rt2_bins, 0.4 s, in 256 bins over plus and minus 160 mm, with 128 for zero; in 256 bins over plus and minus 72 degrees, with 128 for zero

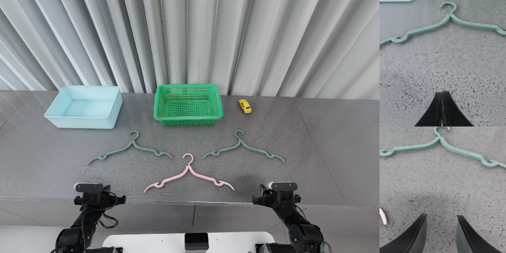R 205 -291 101, 80 3 -59, 3 -100 -1, 29. L 207 300 109, 82 1 -58, 1 -100 -1, 0. Camera -47 16 788, 63 -3 -78, -2 -100 2

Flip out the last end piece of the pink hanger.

0 128 128 128 128 127 128 177 128 128 128 128 128 128 255
